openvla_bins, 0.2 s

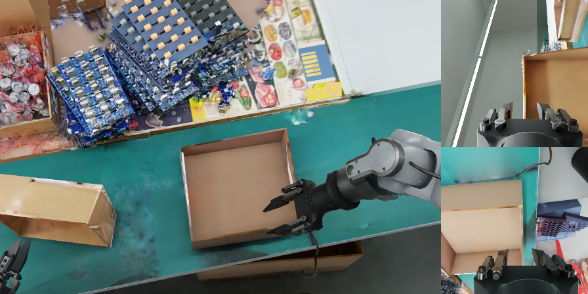R 93 139 1135, -64 37 68, 12 92 -38, 43. L -353 174 1065, 44 -88 17, 5 21 98, 44. Camera 1202, 0 -33 -94

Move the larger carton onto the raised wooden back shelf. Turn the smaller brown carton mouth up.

123 132 133 128 128 127 126 131 122 130 128 128 128 125
